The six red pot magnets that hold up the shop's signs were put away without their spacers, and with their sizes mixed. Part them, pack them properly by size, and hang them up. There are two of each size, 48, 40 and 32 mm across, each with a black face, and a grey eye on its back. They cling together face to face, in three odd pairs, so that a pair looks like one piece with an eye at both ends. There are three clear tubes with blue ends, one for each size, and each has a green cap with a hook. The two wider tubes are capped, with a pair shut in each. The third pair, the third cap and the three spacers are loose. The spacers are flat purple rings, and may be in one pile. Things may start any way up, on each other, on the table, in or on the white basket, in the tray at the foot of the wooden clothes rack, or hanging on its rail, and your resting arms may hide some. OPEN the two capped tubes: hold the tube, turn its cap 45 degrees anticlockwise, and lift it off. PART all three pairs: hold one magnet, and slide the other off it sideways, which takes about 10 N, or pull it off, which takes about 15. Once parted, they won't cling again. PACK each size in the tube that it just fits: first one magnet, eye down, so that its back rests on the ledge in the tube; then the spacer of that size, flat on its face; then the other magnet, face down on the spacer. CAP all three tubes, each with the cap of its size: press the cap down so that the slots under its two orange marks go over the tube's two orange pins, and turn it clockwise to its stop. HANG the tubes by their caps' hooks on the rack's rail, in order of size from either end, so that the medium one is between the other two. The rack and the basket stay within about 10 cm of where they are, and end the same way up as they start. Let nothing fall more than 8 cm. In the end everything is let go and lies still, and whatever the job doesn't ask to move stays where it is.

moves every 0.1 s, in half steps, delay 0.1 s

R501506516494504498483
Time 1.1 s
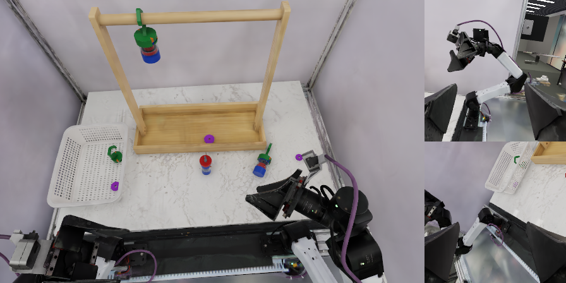C560 R525644299418509556543575551086 L455627262585448510503486401086

R502512530490508495483
R504526564477516489488
R507538593467522482500
R511556621455528475500
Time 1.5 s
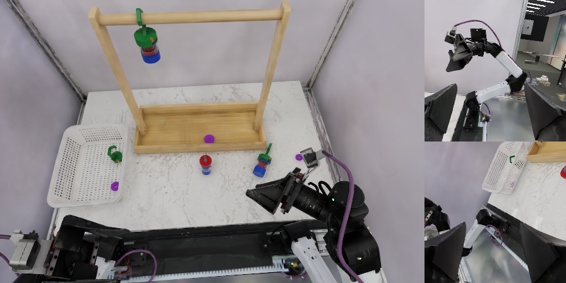C560 R525648305421517558547578540070 L455627262585448510503486401086

R516562635454534469500
R524570636456534465500
R529576628456532461500
R533586616458528459500
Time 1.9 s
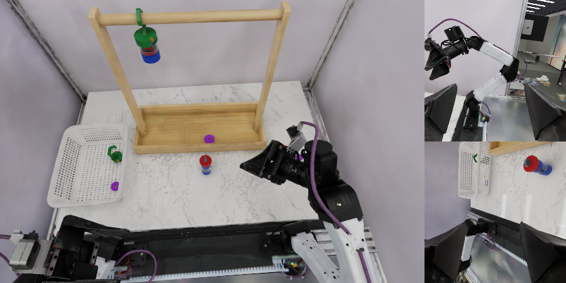C560 R526662327435549559564577506070 L455627262585448510503486401086

R538590608458526457500
R544598597459522453500
R549604589459520451500
R554606575459516451500
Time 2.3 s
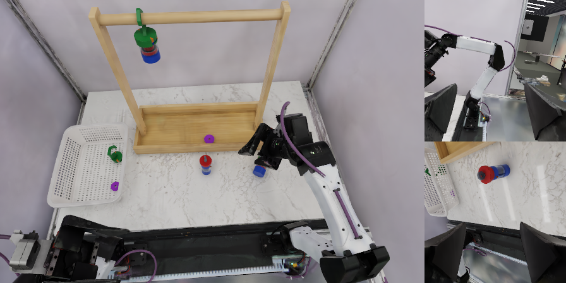C560 R530682343455577545578559477070 L455627262585448510503486401086

R556612567457514449500
R559612554457510451500
R560608544459506451500
R558598529461504456500
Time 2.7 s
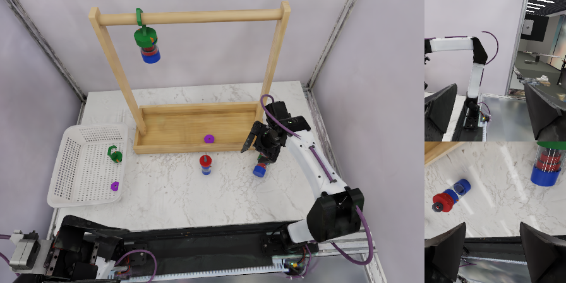C560 R536703352477594523586531460070 L455627262585448510503486401086

R557588523464502460500
R549568515470500466500
R545556511474498470500
R536532506481496479500
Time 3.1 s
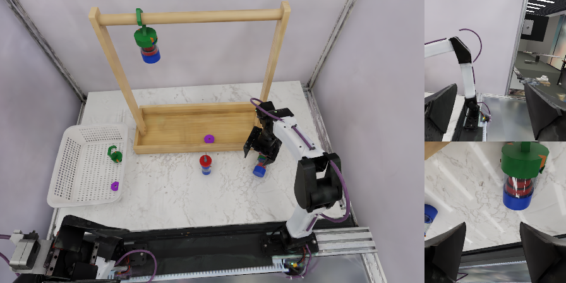C560 R542719355493600504589508455070 L455627262585448510503486401086

R528516506487496485500
R522500501493496490500
R516490501496498492500
R514484501498498494500
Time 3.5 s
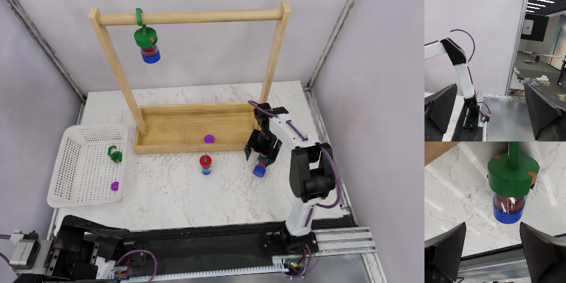C560 R544723355498600498589501455070 L455627262585448510503486401086

R512484501
R510484501
R510484501
R510488501
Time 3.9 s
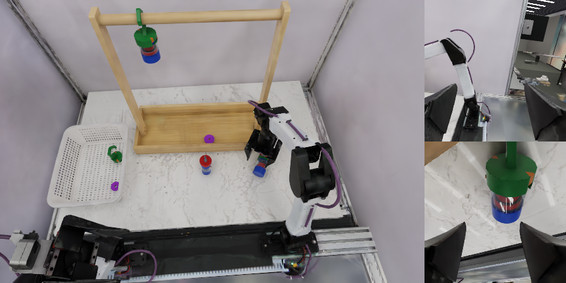C560 R544722356499600499589501455070 L455627262585448510503486401086

R508494498
R506498496
hold
hold
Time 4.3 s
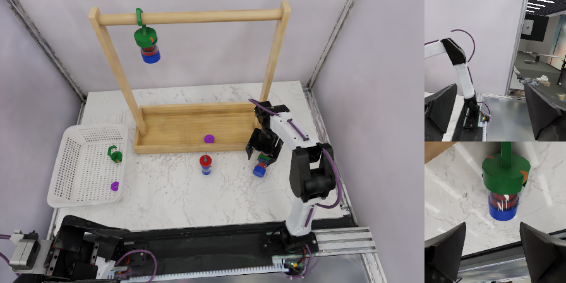C560 R546721355500600498590499456070 L455627262585448510503486401086

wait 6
R500508506504500500500
R501516510
R505534510506500500500
R512552509506498500500
